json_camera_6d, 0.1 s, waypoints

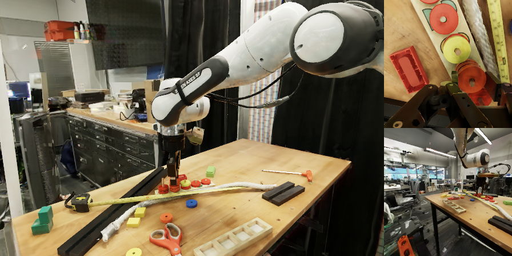R -60 182 804, 3 98 21, -8 22 -97, 35. Camera 407, -3 -97 -22
{"arm": {"position": [-0.060, 0.182, 0.804], "rotation": [0.997, -0.010, -0.079, -0.075, 0.215, -0.974], "gripper": 0.035}}

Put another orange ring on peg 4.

{"arm": {"position": [-0.061, 0.181, 0.806], "rotation": [0.997, -0.011, -0.082, -0.077, 0.223, -0.972], "gripper": 0.000}}
